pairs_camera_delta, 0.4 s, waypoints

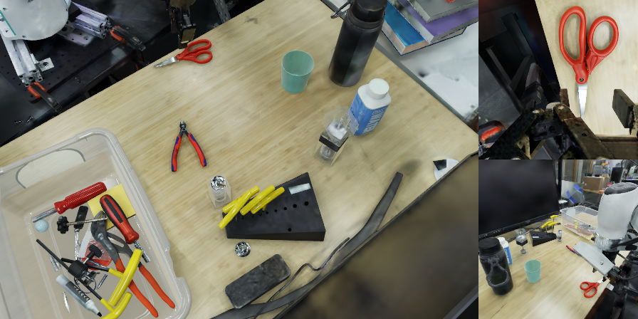R -144 -292 980, -13 49 86, 38 83 -41, 49. Camera 823, 1 -45 -89

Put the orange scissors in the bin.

position x=-7 y=+30 z=+52 rotation rx=-0.1 ry=-0.1 rz=+0.1 grip=+1
